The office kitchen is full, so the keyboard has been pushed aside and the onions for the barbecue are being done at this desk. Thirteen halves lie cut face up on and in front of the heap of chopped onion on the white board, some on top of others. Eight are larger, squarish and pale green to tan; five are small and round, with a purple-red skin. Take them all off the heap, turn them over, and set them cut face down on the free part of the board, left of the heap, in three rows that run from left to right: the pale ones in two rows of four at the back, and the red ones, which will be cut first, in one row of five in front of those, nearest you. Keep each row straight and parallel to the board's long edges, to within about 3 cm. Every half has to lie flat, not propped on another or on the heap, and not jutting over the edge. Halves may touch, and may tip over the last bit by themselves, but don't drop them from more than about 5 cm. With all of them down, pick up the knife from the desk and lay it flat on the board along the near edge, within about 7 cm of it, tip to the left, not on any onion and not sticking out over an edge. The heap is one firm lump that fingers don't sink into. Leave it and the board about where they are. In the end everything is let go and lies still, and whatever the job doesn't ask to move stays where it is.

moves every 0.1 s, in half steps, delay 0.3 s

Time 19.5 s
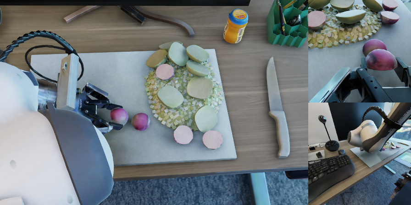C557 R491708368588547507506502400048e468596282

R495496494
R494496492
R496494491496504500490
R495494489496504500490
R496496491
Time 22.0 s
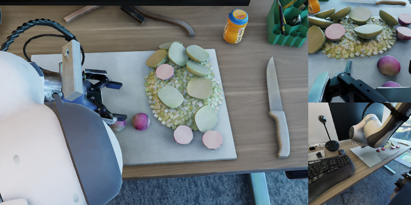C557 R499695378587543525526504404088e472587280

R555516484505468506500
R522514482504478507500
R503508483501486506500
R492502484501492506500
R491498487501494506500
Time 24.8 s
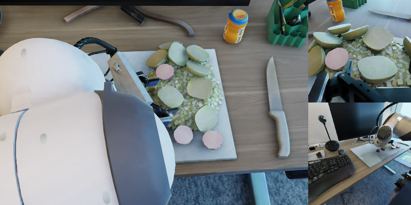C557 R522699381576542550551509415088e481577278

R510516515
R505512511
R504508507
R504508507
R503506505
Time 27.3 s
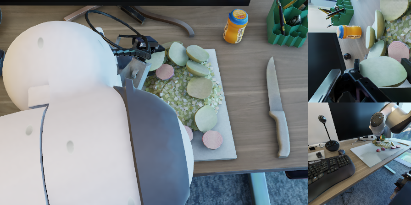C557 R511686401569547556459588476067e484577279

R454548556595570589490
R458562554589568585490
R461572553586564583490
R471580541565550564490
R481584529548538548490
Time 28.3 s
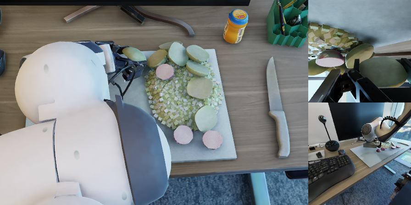C557 R499705415563551558431502572067e482597287

R496512502
R496506500
R497506499
R496504497
R496506497
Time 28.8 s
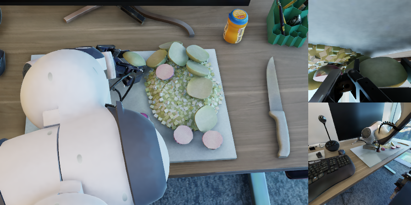C557 R499708415563551559432500573067e482601289

R496504497
R497502499
hold
hold
hold
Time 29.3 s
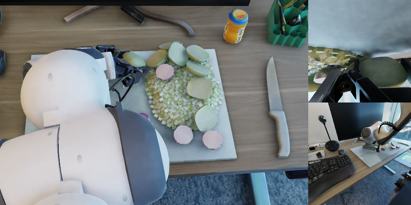C557 R499709415563552558433499574067e482602289

hold
hold
hold
hold
hold
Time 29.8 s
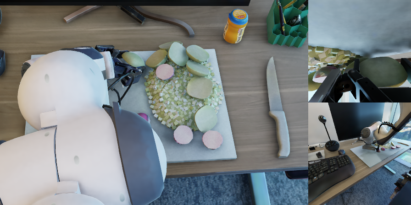C557 R498709415563552558432501573067e481602288

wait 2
R499500498501500502522
R499500498501500502522
R499500498501500502522
R500500500501500502514
R501480493497500499505
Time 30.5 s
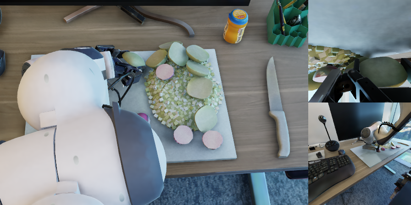C557 R498709415563552558432501573075e481602288

R500460487493500499500
R516442465470494497500
R532430444449488496500
R553434422428480498500
R565444410416474501500
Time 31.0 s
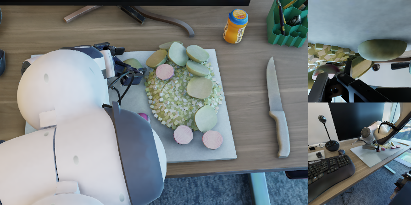C557 R498706415563553557432504573089e483599288

R570456403409466505500
R568468399409462509500
R566476398411458513500
R565480397410454516500
R565482397410450518500
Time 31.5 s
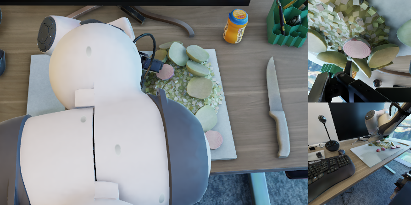C557 R511698405557574535422535552089e494586285

R566482398411446524500
R570484398410442531500
R575484403412440539500
R575486412418440545500
R572492420425442551500
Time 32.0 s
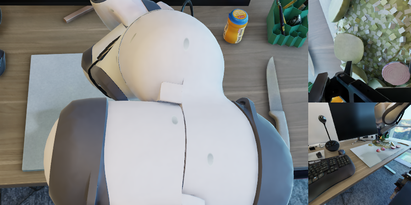C557 R525697389541591503409540503089e510581283

R559504435436448552500
R551512446446454549500
R537520462459466543500
R526524471469474536500
R511516486478484524500
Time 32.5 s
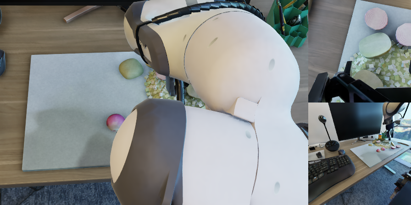C557 R541695373520593470409505458089e522586283

R502508495487492515500
R496498500493498508500
R496490500496500504500
R496488497
R497486495
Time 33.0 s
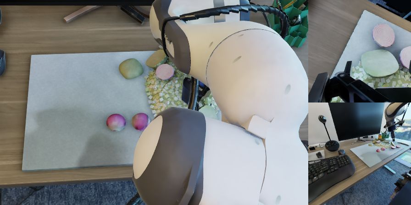C557 R544699370511591460416487448089e526595285

R500490496
R501496497
hold
R502504499
R502504499
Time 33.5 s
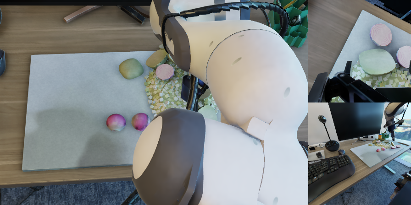C557 R544697370510590458416486448089e526596285

hold
hold
hold
hold
R500516496
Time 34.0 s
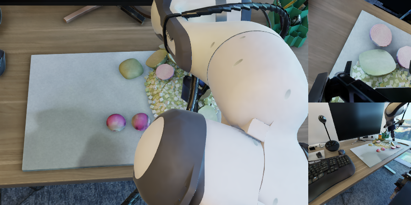C557 R544698369509590458415485449089e526597286

R501532488
R500546487
R502554486
R504550489
R505544491
R506534495
R507526496504500494500
R508518498504500494500
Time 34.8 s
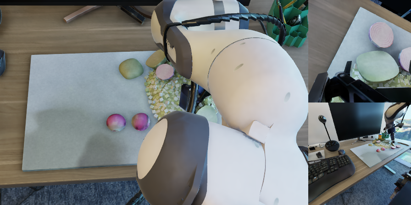C557 R543705367508590457416482449089e527599286

R511512499504500494500
R511508499504500494500
R511508499504500494500
R511508499504500494500
R509508500504500494500
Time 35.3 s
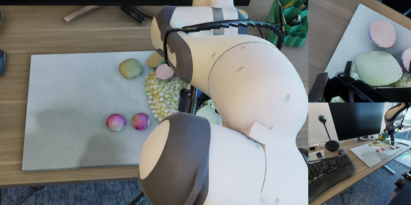C557 R543708366507590457416482449089e527600286

R508504498504500494460
R505500497502500495460
R503494496500500496460
R503490496501500497460
R503470496501502497460
R502454495501502497460
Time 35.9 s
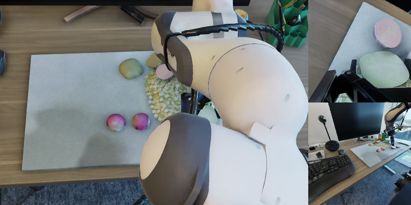C557 R544710367509590458416484448068e528599286

R482430509511512486460
R461410520522520476490
R422412545542536459490
R392418562557548445490
R370438571571558440490
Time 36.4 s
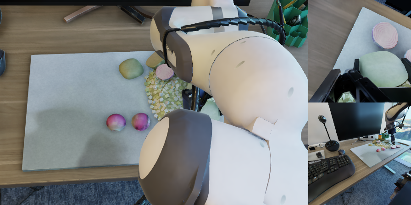C557 R543703369512592463412492452067e525592284

R362454573579562443490
R368472572583560452490
R413486550563542469490
R417492554565542473490
R423496565570542479490
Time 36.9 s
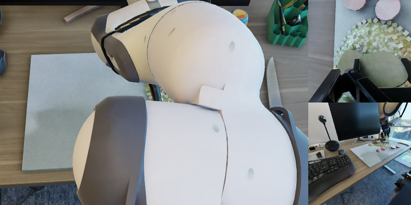C557 R520691385537593497407537492067e511577281

R439496557557532485490
R418502565564534486490
R408510575574534488490
R424514567560526490490
R407526577569526490490
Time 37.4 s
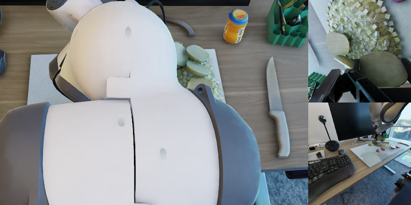C557 R506690393552583521416544531067e495575280

R401536589576526496490
R393542604588526497490
R399556594580520499490
R410564585569514499490
R436566570550510498490
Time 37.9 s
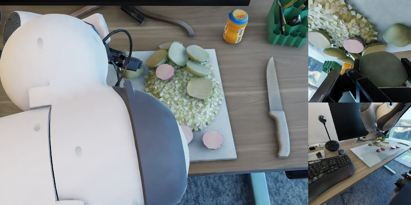C557 R492691403561565544427525564067e482582281

R458562559537506497490
R474554546524504495490
R480548537517502494490
R482540527511500495490
R483536520508500494490
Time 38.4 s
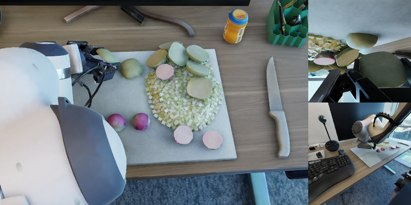C557 R482702411564551557432502573067e471597283

R482526518505500493490
R481518516504498494490
R480512514504498494490
R482510513504498494490
R481510512504500494490
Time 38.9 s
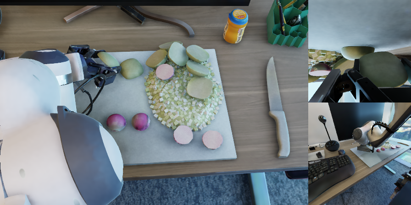C557 R482706413564550559433500574067e470603285

R481512512504500494490
R483510511
R485506510
R489500510
R495496507
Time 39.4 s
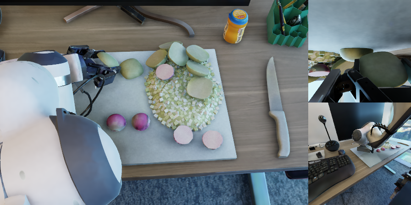C557 R481708413565548559433501574067e469605285

R500494504
R503496501
R504498498
R504502496
R503502496
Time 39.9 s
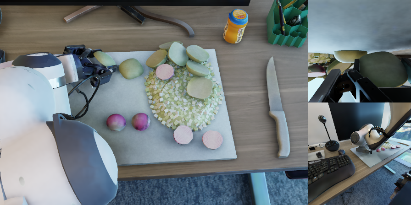C557 R479708415566546560432500574067e468608285

R502500495
R500498496
R500498496
R500498496
R500498496
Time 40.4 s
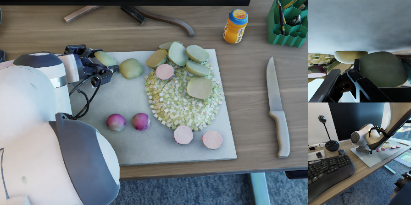C557 R480708415566546560433500574067e469608285

R501496497
R501496497498498501522
R501496497498498501522
R500498496498498501522
R498500496498500501514
R495480494498498501505
R491458491
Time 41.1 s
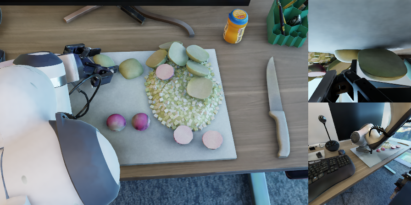C557 R480707415566546560433500574084e469607285

R508420494487490500500
R522388496472482498500
R567392509452466497500
R605410517438456497500
R597448512449466501500
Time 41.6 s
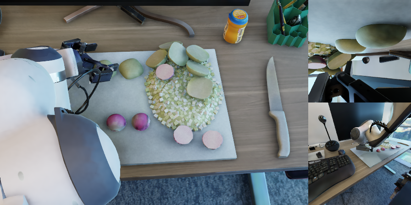C557 R480699415564548560430505571088e472600284

R606478517450462502500
R599504520449458501500
R566516516460466500500
R576524527461464502500
R584528539461458502500
